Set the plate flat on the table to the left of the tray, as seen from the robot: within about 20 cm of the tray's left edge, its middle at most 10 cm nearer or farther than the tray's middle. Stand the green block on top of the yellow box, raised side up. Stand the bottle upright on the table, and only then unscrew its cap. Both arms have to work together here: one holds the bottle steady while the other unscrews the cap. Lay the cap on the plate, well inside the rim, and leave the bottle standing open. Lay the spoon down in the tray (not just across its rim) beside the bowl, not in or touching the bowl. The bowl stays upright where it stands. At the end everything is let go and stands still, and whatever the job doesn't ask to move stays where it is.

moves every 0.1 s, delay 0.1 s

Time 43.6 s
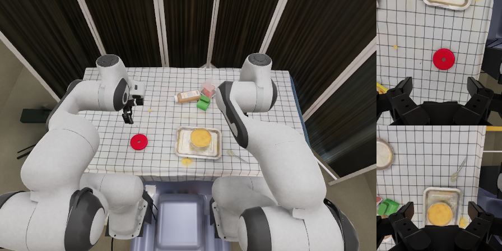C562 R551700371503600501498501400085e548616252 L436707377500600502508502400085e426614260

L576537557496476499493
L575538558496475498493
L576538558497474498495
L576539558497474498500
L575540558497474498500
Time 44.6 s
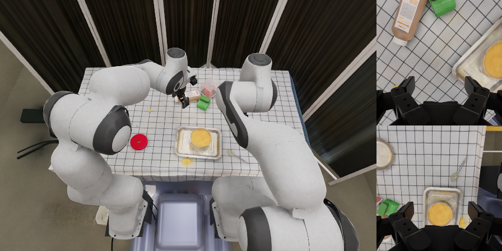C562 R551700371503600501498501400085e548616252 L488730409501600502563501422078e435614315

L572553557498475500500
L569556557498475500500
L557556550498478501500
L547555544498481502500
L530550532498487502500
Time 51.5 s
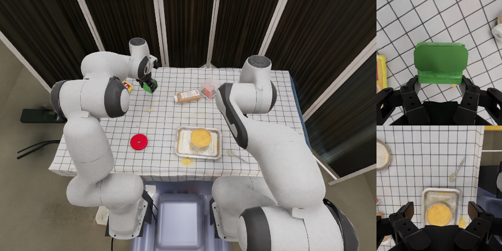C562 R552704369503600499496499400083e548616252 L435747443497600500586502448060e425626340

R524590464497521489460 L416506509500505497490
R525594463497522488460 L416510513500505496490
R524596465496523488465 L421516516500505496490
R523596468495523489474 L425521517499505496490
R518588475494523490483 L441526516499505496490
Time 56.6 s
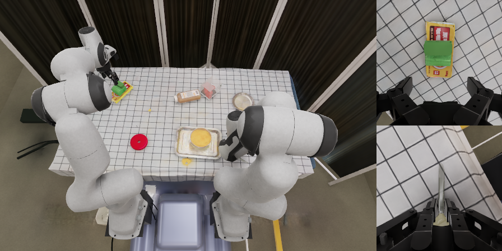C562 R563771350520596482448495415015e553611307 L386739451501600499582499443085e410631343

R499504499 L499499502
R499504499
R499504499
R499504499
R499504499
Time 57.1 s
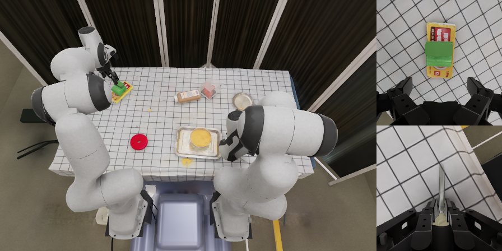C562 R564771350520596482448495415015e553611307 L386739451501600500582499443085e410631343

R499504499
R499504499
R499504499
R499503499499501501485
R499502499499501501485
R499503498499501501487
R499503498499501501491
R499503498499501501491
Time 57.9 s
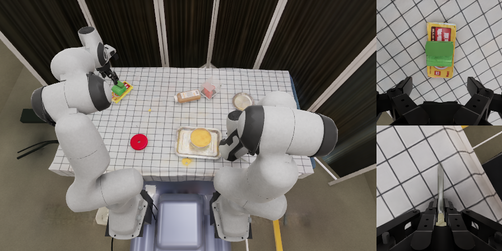C562 R564771351520596482448495415008e552611306 L386739451500600500582499443085e410631343

R499503498499501501491
R499503498
R499503498
R499503498
R499503498
R499486498
R499470498
R494449499499498501491
R489432498500494499491
R472432500500480498491
R457438500500469499491
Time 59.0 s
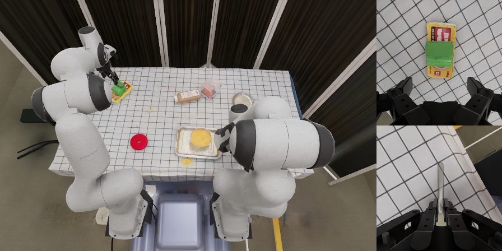C562 R561762352517596479448491415008e547609296 L386739451500600500582500443085e410631343

R444453500498455500491
R437466499495446501491
R433476499493440501491
R432482501491437500491
R431487503491436499491
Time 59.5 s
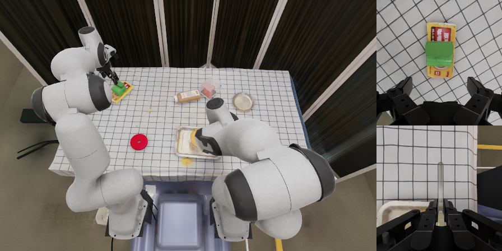C562 R541748356527596490504489401008e541609275 L386739451500600500582500443085e410631343

R432489505491436497491
R433494506492435495491
R433498508492435493491
R432503510493435493491
R430508512494435493491
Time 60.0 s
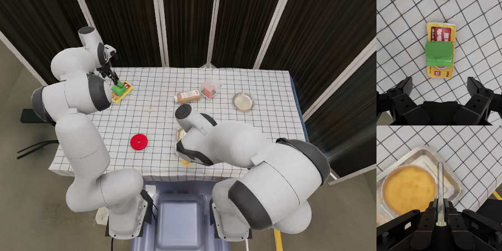C562 R517745360533594508574479436008e542609277 L386739451500600500582500443085e410631343

R430514513495439493491
R431519514496442493491
R443530515496456495491
R455539516496468496491
R476546516496482498491
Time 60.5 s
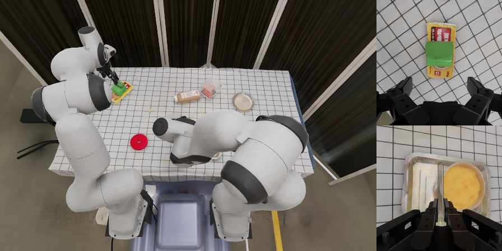C562 R494749365529591529595470499008e537610292 L386739451500600500582500443085e410631343

R490550515497492499491
R498545513497497500491
R501538511
R500527509
R499518508
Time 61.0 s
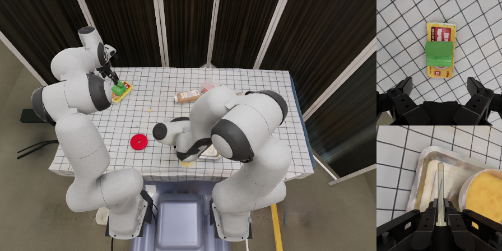C562 R491765369527592529594468512008e534615315 L386739451500600500582500443085e410631343

R499511507
R499507507
R499503506
R499501505
R499499505
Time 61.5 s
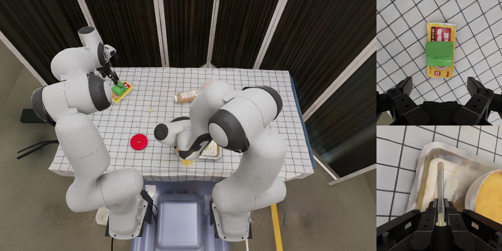C562 R492770370527592528594469512008e533618321 L386739451500600500582500443085e410631343

R499498505
R500498504
R500498504
R500498504
R499498502
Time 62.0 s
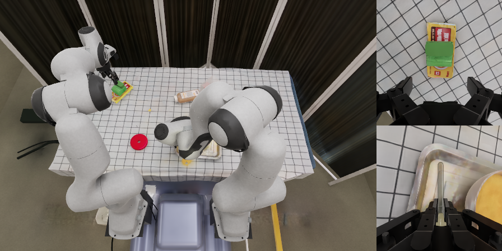C562 R492770371527592528594469512008e533618322 L386739451500600500582500443085e410631343

R499498501
R499499499
hold
hold
hold
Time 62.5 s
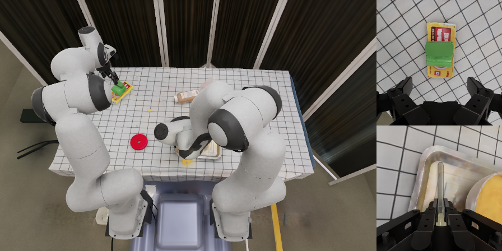C562 R491770371527592529594469512008e533618322 L386739451500600500582500443085e410631343

hold
R502499500
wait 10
R501498500500500500514
R501498500500500500511
R501498500500500500511
R500499500500500500509
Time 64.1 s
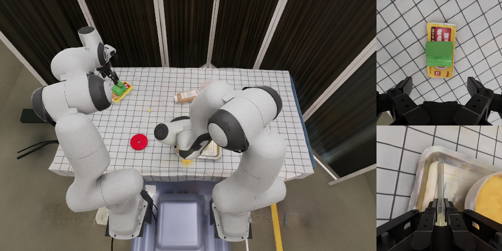C562 R491769371527592529594469512014e533617321 L386739451500600500582500443085e410631343

R497486499
R493472499
R491450502
R491431505
R515434523500500499500
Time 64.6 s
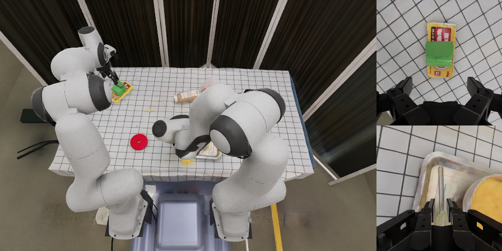C562 R489763372526592528595470511020e534615315 L386739451500600500582500443085e410631343

R539444539499500498500
R561465551497502498500
R571482557493504499500
R572496558491504500508
R566503558490504501508
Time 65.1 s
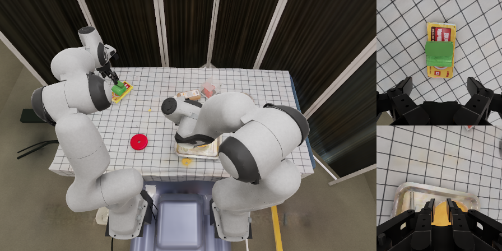C562 R505744387528592528594468509021e539610300 L386739451500600500582500443085e410631343

R559508560490504503506
R554512562490504504500
R553517565489503504500
R554520566489503504500
R555524567489504503500
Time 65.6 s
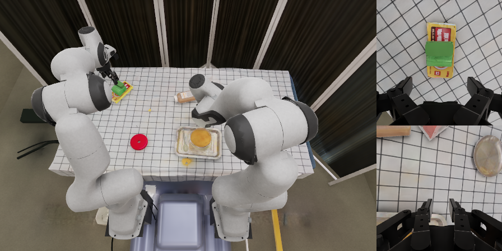C562 R532743407529594519595469505028e545612310 L386739451500600500582500443085e410631343

R556527567488504503500
R556532566488504502500
R555535566488504503500
R547540559489504503500
R538543552490504503500
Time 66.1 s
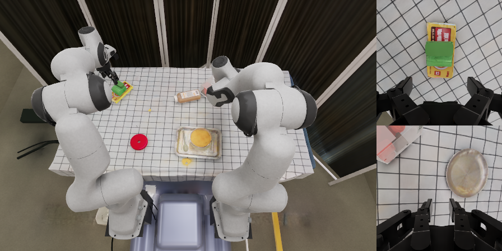C562 R556748428528595509596471503028e553619328 L386739451500600500582500443085e410631343

R523544537492502503500
R510544525494501503500
R501534515495500502500
R497523509496500502500
R497514507497500501500
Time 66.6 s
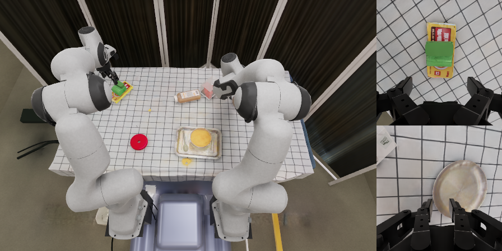C562 R566759438527596503596473501028e558629341 L386739451500600500582500443085e410631343

R497509506
R497508505
R497508504497500501500
R497509503497500501500
R497508502
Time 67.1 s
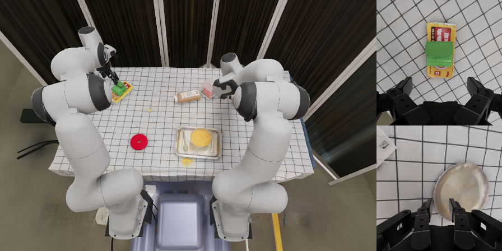C562 R565760439527596502596473501028e558631343 L386739451500600500582500443085e410631343

R498505501
R499502500
hold
R500497499
R500497499
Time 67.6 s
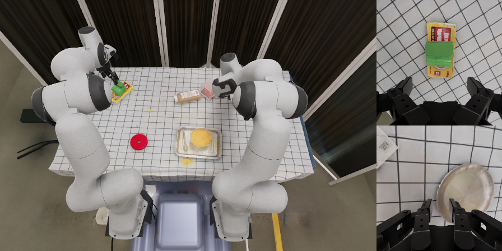C562 R565763440526597500597474502028e558633345 L386739451500600500582500443085e410631343

R500498499
R500498498
R500498498
R500498498
R500498498
R501498498
R501498498
R501498498
R500499498
R500499498
R500500498
R500500498
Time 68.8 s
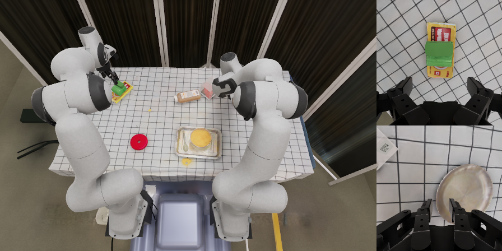C562 R565762440526597500597474502028e558632344 L386739451500600500582500443085e410631343

R500500498
hold
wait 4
R503510499
R507520497
R508525498
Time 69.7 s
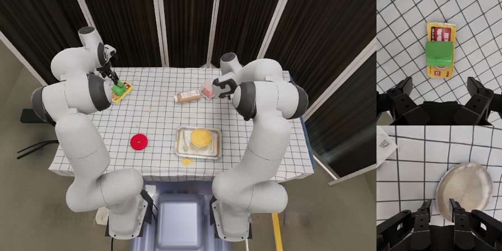C562 R565762439526597500597474502028e558632344 L386739451500600500582500443085e410631343

R507528501
R505526506
R503522508
R502518509503498500500
R501516510503498499500
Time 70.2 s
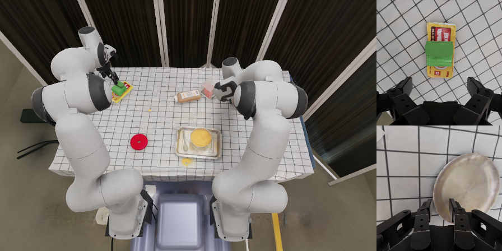C562 R567768436525597498597475501028e559634346 L386739451500600500582499443085e410631343

R501515511503498499500
R500515511503498499500
R500514511503499499500
R500513511503499499500
R501511511503499499500
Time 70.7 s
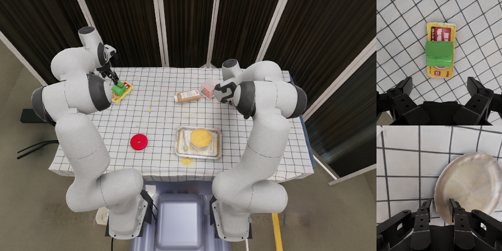C562 R567771436525597498597475502028e559635347 L386739451500600500582499443085e410631343

R501510512503499499500
R501509512503499499472
R501509512503499499472
R501509512503499499475
R501508511503500499484
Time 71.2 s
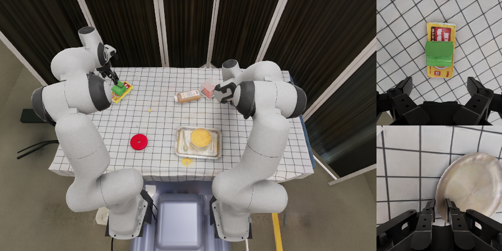C562 R568771436525597499597475503013e559635347 L386739451500600500582499443085e410631343

R500508508502501500489
R498509503501501501490
R497509501500500501491
R497508501500500501491
R497508501
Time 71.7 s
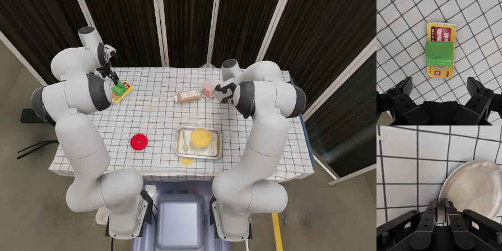C562 R568771438527596500596473502009e559636347 L386739451500600500582499443085e410631343

R497508500
R497491500
R497475500
R491449498
R485425494500502501491
R461418482499511500491
R441420471498520499493
R422433459497534498494
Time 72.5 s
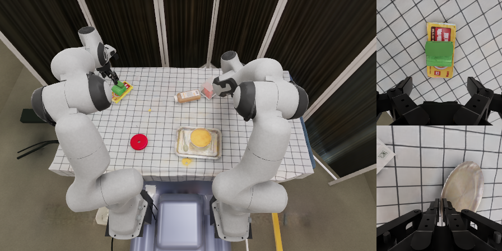C562 R564757441527596502596473496005e556631343 L386739451500600500582499443085e410631343

R412446452496544497495
R410456451495551497500
R412460454495555497496
R414464458494557497496
R415466460494557497496
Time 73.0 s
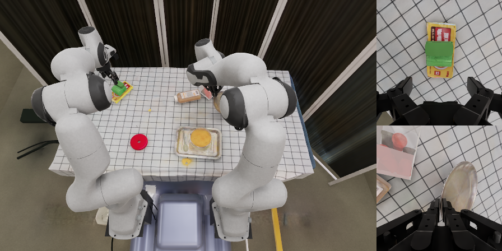C562 R531741429526595485578470445004e545625336 L386739451500600500582499443085e410631343

R413470462493557498496
R410474462492557499496
R408479462491557500496
R407482462490557501496
R406488461490553501496
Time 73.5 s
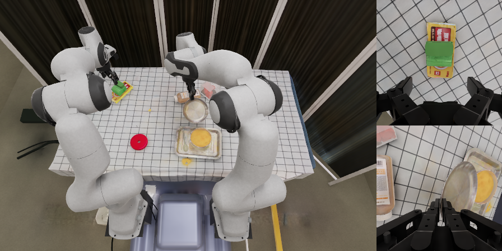C562 R498734418509594467521466408004e537627337 L386739451500600500582499443085e410631343

R406492461491549502496
R419514465493536502496
R431535471495525502496
R457558478496513502496
R477573483496507503496
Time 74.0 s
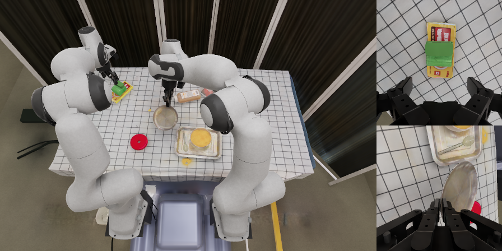C562 R468740409491592462474461412004e530630339 L386739451500600500582499443085e410631343

R490568488496504503496
R495557492497502504496
R496538494498501504496
R494523496499500504495
R493513496499499504494
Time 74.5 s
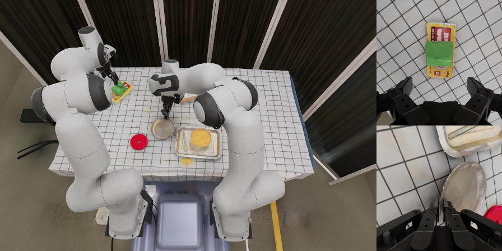C562 R466766406489591461468459414006e526640348 L386739451500600500582499443085e410631343

R492510495499499504494
R492508495499498504494
R492508495499498504493
R492505495499498504493
R492503495499498504493
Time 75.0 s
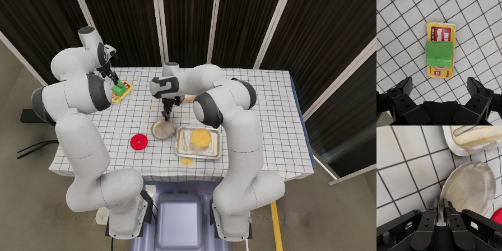C562 R466770407489591461468459414007e526642349 L386739451500600500582499443085e410631343

R492501495499498504493
R492501495499498504493
R492501495499498503493
R492501495499498503493
R492501495499499503493
R492501495499499503493
R492500495499499503517
R492499495499499503517
R492497495499498503516
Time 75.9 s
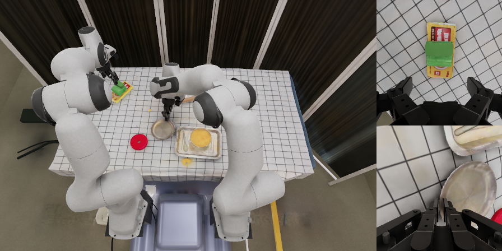C562 R466771407489591461468459414011e526643349 L386739451500600500582499443085e410631343

R493494495499498503509
R496479502499499503500
R498462508499499503500
R510445525500495500500
R523430537501491496500
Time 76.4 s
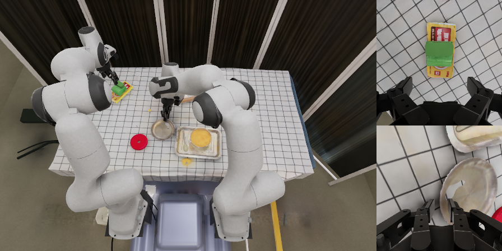C562 R465769408488592462469460414024e525643349 L386739451500600500582499443085e410631343

R542433553507481488540
R555441563512472481540
R562460568516467477540
R562475568517465476540
R555493560518465476540
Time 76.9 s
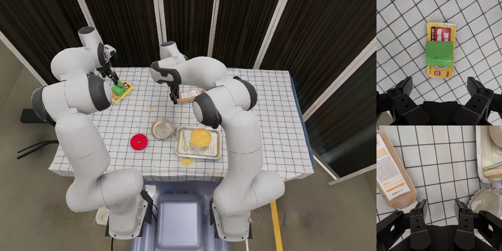C562 R482752431514596476486478403047e525642348 L386739451500600500582499443085e410631343

R548506553519465477533
R532517537516472484525
R520523520511480489517
R512515505505488494509
R509504499502493497500
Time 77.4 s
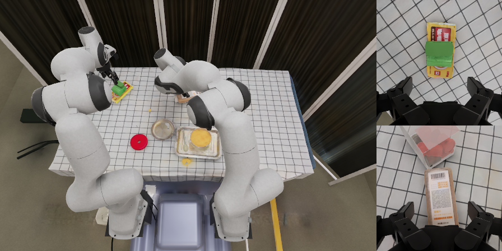C562 R496758448540591506518499402085e521645349 L386739451500600500582499443085e410631343

R507493498500497499500
R506488498
R506487498
R506487498
R505487497
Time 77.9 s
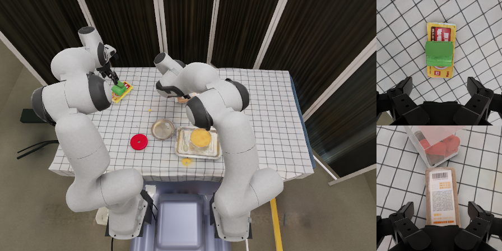C562 R497760448541591509521500402085e521646349 L386739451500600500582499443085e410631343

R505490496
R504494494
R504498494
R503501496
R502502498
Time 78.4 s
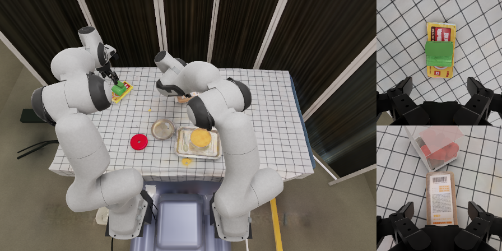C562 R498757448541591509522500402085e521643348 L386739451500600500582499443085e410631343

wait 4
R498500501
R498500501
R498500501
R498500501
hold
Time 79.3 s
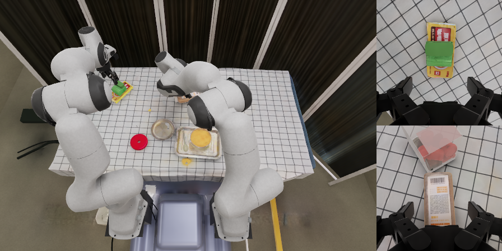C562 R498758447541591509522499402085e522643348 L386739451500600500582499443085e410631343

hold
hold
hold
hold
hold
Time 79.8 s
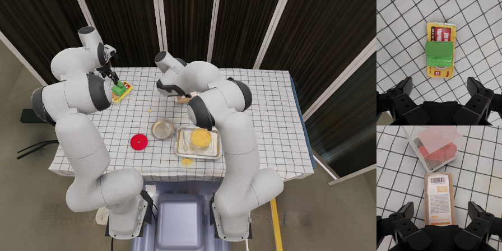C562 R498757447541591509522499402085e521644348 L386739451500600500582499443085e410631343

R500502501
R500502501
R498516501500499500500
R496530501500497500500
R496538502501496500500
R496541504501495500500
R496535505502496501500
R496527506503498501500
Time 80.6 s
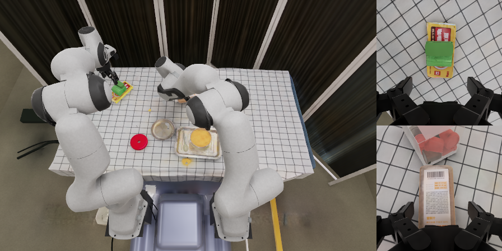C562 R498766446542590508525497403085e520647350 L386739451500600500582499443085e410631343

R496517507503499501500
R497511508503500501500
R497506508504500501500
R497504507504500501500
R498503506504500501460
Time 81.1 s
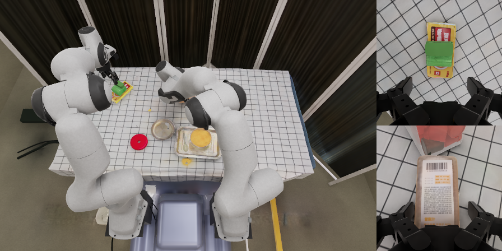C562 R498772446542590508526496404085e520651352 L386739451500600500582499443085e410631343

R498503506504500501460
R498503506504500502460
R499503504503500501460
R500502502502500500460
R502503498500500500460
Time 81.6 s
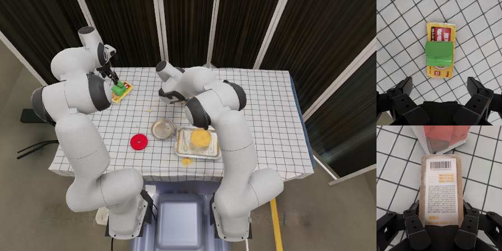C562 R497772448541591511527499404057e520651352 L386739451500600500582499443085e410631343

R502503498500500500460
R502503497500500500460
R502503497
R502503497
R499487496
R497471495
R493454492499501502490
R490437489498501505490
R490433479493502519490
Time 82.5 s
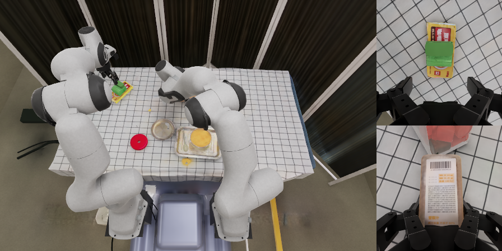C562 R496769449540591512527501404057e521649351 L386739451500600500582499443085e410631343

R491435468487503533490
R496444458483503547490
R502450456484503556490
R505457453485503560490
R505462450487503561490
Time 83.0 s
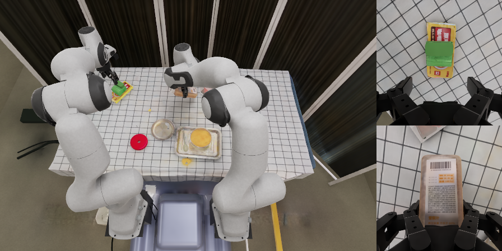C562 R491754442494600497519498402057e536636347 L386739451500600500582499443085e410631343

R500468449490502561490
R495472451492503562490
R492479457494503558490
R489484462494502555490
R486493477497500541490
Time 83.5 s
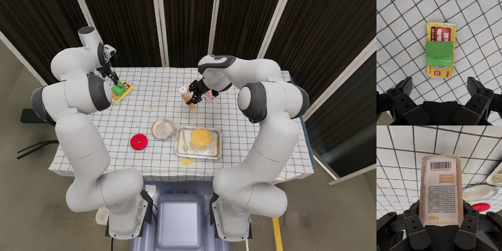C562 R494749426428568488512496401057e561632343 L386739451500600500582499443085e410631343

R483500489500499530490
R481502498502499519490
R479498503503498513490
R482493507504499510490
R485497507504499507490
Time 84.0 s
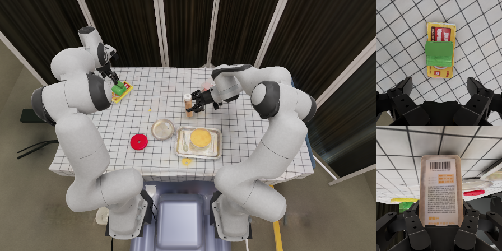C562 R494755420413547487512495401057e573641348 L386739451500600500582499443085e410631343

R487499506504499507490
R488501505504499506490
R489501504504499506490
R489501504503499505490
R490501504503499505490
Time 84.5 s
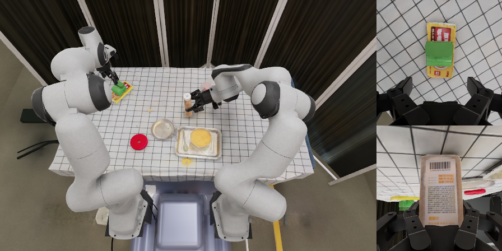C562 R493755421412546487513496401057e573642349 L386739451500600500582499443085e410630343

R490501503503500505490
R490501503503500504490
R490501503503500504490
R490501503503499504490
R490501503503499504490
R496502501503499504490 L518495495500503500500
R503503498503499504490 L535490491500506500500
R503503498503499504519 L560483484500513500500
R502503498503500504519 L577478479500520501500
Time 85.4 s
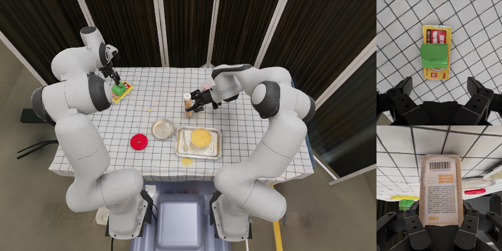C562 R493755421412545487513497401057e574642349 L391738451501600500580499440085e412629342

R502503498503500504519 L586474474501527502487
R500500499503499504513 L587474471501533502487
R496493501504499504505 L584475469501536502490
R494489503504499504500 L581476469501537502500
R495487504504499503500 L579478470501537502500
